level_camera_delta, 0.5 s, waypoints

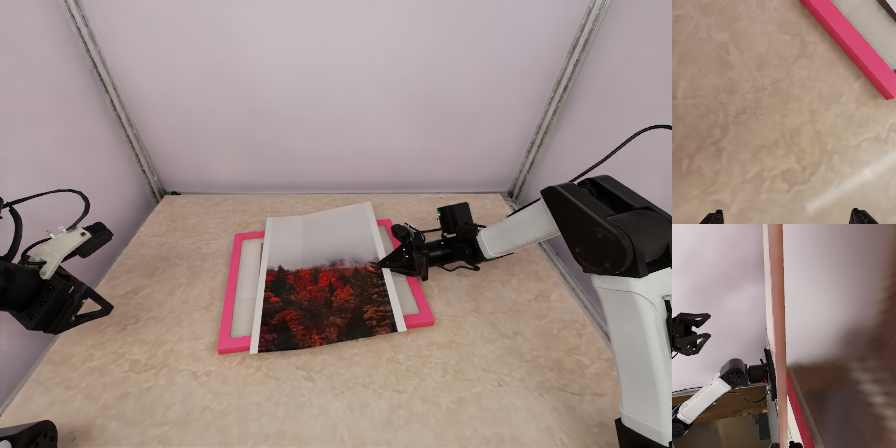R 108 517 474, -98 18 -11, 18 98 3, 1. L -380 396 290, 24 86 44, 87 1 -50, 54. Camera 579, 0 64 77, 100 0 0

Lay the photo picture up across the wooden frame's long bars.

R500502496498498501499 L500500500500500500499
